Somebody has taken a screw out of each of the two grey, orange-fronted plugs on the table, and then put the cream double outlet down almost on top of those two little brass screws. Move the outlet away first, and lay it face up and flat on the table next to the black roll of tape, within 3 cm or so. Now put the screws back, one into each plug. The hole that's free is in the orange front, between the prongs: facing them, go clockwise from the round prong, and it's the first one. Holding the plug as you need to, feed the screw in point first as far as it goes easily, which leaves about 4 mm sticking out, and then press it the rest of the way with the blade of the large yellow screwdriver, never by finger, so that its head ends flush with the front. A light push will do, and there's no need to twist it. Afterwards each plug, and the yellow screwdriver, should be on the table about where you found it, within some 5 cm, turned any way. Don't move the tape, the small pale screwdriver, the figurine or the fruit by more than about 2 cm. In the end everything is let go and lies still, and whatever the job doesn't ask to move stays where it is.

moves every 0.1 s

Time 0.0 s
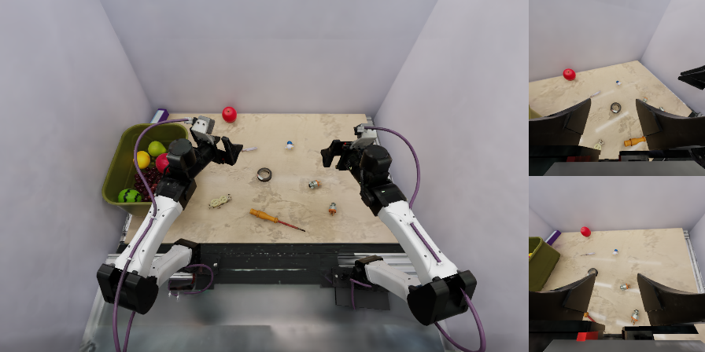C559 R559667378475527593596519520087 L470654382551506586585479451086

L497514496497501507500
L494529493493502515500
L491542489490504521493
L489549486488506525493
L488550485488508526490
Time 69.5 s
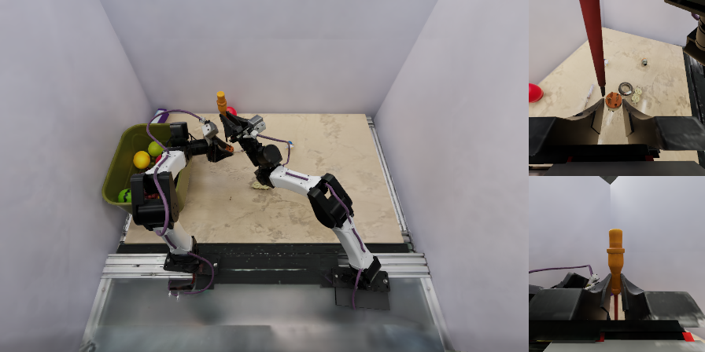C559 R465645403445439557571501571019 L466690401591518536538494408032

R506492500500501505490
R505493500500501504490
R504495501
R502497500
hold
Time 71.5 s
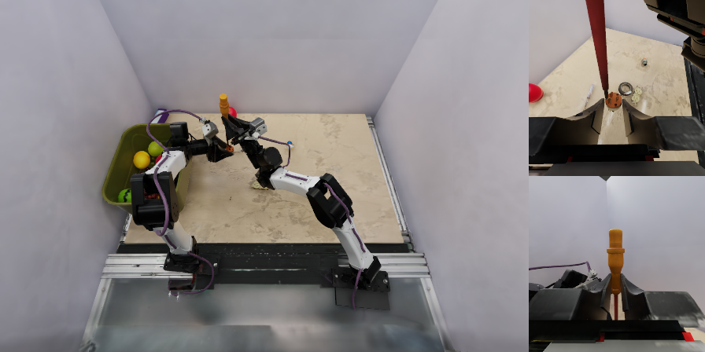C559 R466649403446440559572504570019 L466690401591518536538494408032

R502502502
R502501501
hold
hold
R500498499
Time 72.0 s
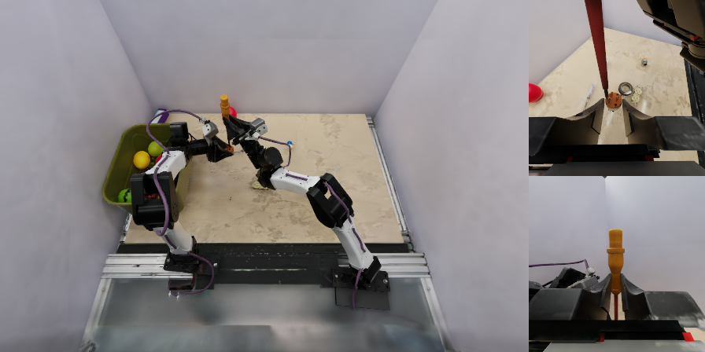C559 R467650404446441560572504569019 L466690401591518536538494408032

R500497499
R500497499
R500497499
R500497499
R500497499
R500497499
R500497499
R500497499
R500497499
R500498499
R500498499
R500498499
R500498499
R500498499
R500498499
R500498499
R499499499
hold
hold
R499498499
hold
hold
hold
hold
R500499499500499500490
R499499499
hold
R499499498
hold
hold
hold
R499499499
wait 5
R499499499
hold
hold
hold
hold
R499499499
R499499498
R499499498
R499499498
R499499498
R499499498
R499499498
hold
hold
hold
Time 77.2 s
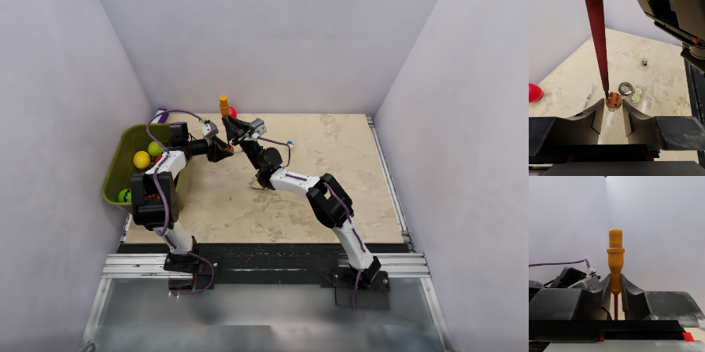C559 R466650404445441560572503569019 L466690401591518536538494408032

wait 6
R501503502
R501506503499500500490
R500509503498500499490
R499512504
R499512504
R498515504
R498517505497500498490
R498517504497500498490
R497521505497500497490
R496523505497500497490
R496524505496500497490
R496523505496500497490
R496523505497500497490
R496523505497500497490
R496523505497500497490
R496523505497500497490
R496522505497500497490
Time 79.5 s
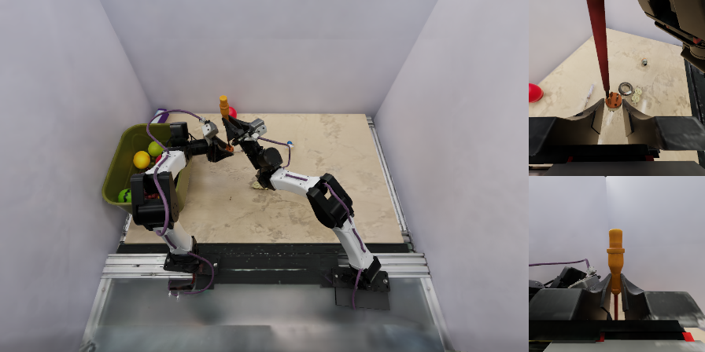C559 R466651404445442560572503569019 L466690401591518536538494408032

R496520505497500497490
R496519505497500498490
R497518505497500498490
R497518504497500498490
R497516504497500497490
R496514504497500497490 L501498499
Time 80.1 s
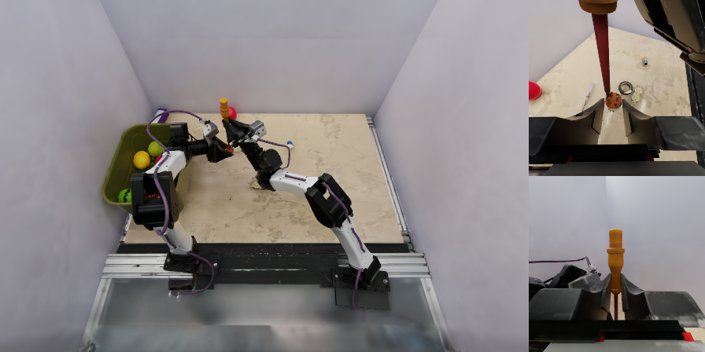C559 R466653404445442560572504569019 L466691401591519537539493408032

R497509503498500498490 L501497499
R497508503498500498490 L501496499
R497508503498500498490 L501496499
R497508503498500498490 L501496499
R497508503 L501496499
R497508502 L501496499
R498507503 L501496499
R497507503 L500496499
R498507503 L501497499
R497506502 L501496499
R498505501 L501496499
R498505501 L501496500
R499504502 L501496500
R504485499502500501490 L501496500
R509465496504500504490 L501496500
R512450493507500507490 L501496500
R516436489509501509490 L501496499
R516439488509500509490 L501497499
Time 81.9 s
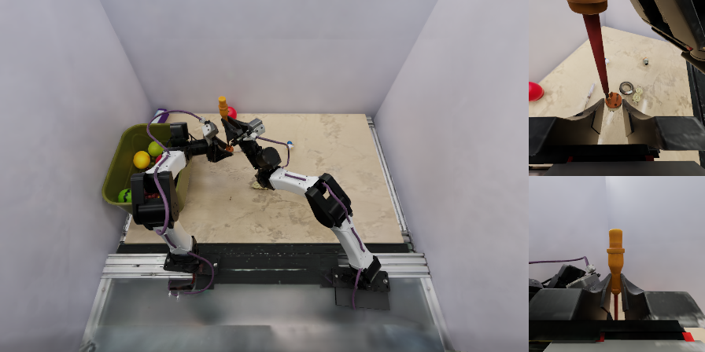C559 R465653405444443561572504569019 L466691401591519537538494408031

R517441487509500510490 L501499498
R517442486510500510490 L501499497
R518443485510500510490 L501500497
R518443485510500510490 L501500497
R518443485510500510490 L501500497
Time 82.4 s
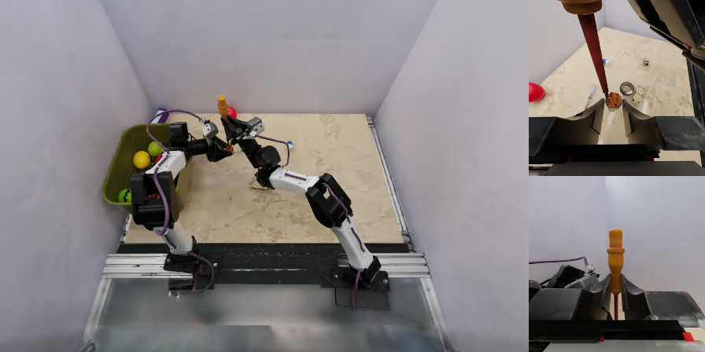C559 R465652405444444561572504569019 L466690402591519537538495408031

R518445485510500510490 L501501498
R517448486510500510490 L500503498
R516453487509500509490 L499507500496499500490
R514460488508500509490 L498511502495498501490
R511470491507500507490 L497512504495496502490
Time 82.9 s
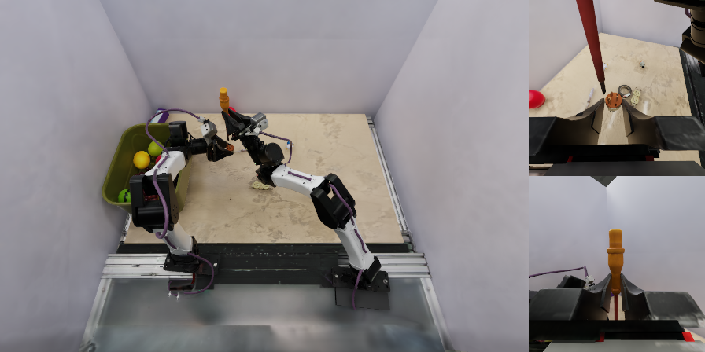C559 R468641403448438558572504569019 L467687400593515534535497406031

R507484495505500505490 L497512504495496503490
R502499500 L497512505496496503490
R498510503 L496511505496496503490
R496513504498500497490 L496509506498497502490
R495514504497500497490 L497506505499498501490
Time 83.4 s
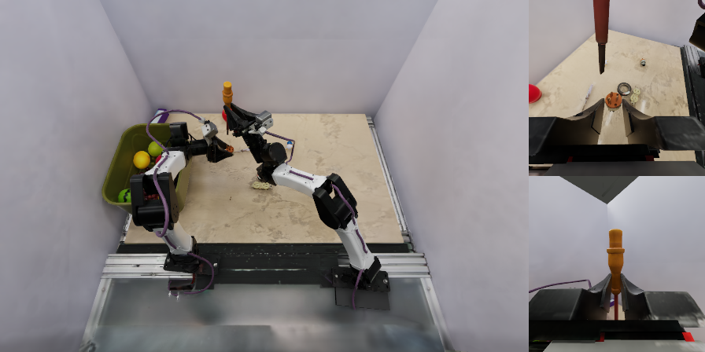C559 R470635401452432555572505569019 L466690400592518535537493407031

R494514504497500497490 L499502503
R495513504497500497490 L500498502
R495513504497500497490 L500497501
R495513504497500497490 L500496501
R495513503498500497490 L500496501
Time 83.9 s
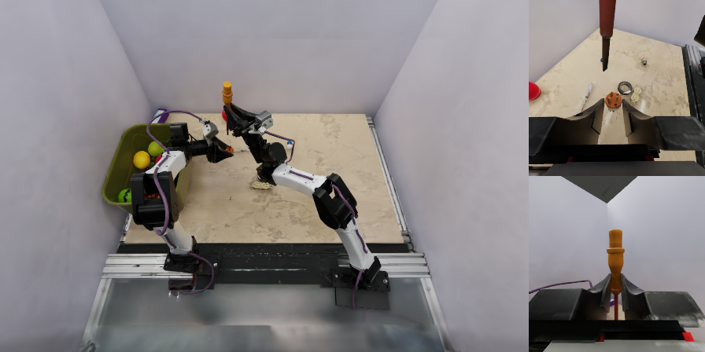C559 R470635401451432555572505569019 L466691401591519536538492408031

R496512503498500497490 L500497501
R496510502 L500497501
R496509502 L500497501
R497507502 L500498500
R498505501 L500498499
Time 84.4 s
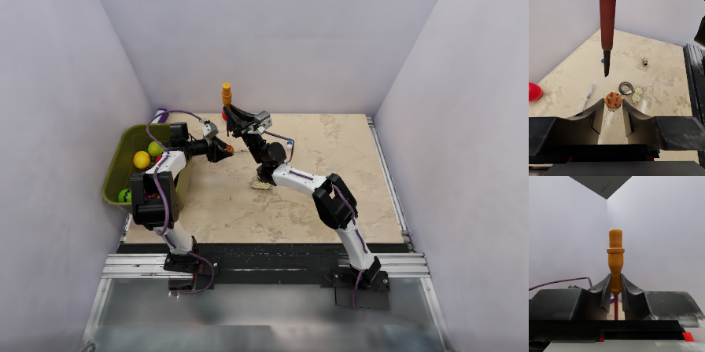C559 R469637402450434556572505569019 L466690401591519536538494408031

R498504501 L501498499
R499504500
R499502500
hold
hold
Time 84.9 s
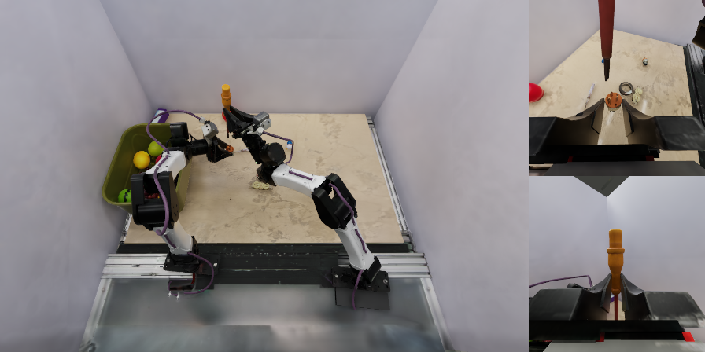C559 R469638402449435556572504570019 L466690401591518536538494408031

R501498499
R501498499
R504495497498500498490
R508492494496500496490
R516498487492499491490
R525493478489499488490
R536484469489499488490
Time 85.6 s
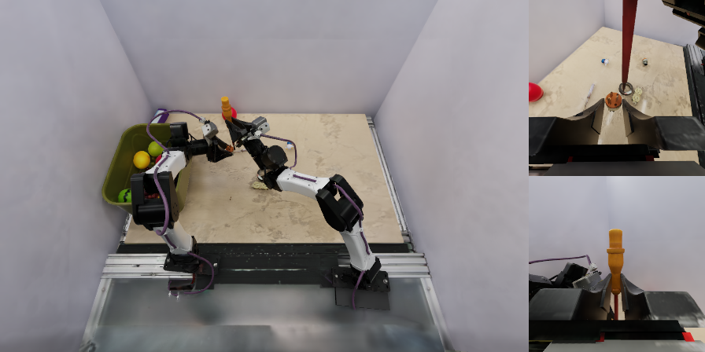C559 R470651400440452564572503570019 L466690401591518536538494408031

R541478466490499489490
R533476474494499493490
R528493478491499491490
R525510479488499487490
R520518483488499488490
